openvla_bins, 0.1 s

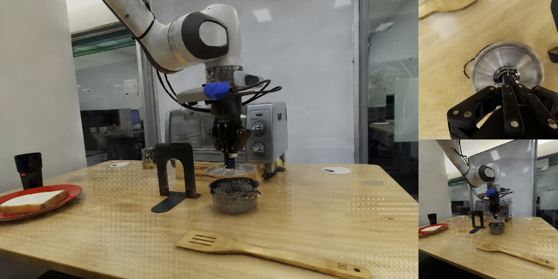R 48 56 595, 6 99 11, -62 -4 78, 3. Camera 245, -7 -99 -13

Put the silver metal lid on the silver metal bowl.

128 131 129 128 128 128 0
